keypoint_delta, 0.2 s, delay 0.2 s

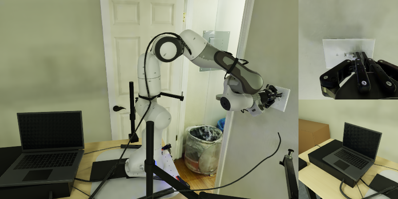R 694 306 897, 95 -3 30, -3 -100 -1, 5. Camera 643, 0 35 94, 100 0 0

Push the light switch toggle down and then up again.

R497527500499522499500493500
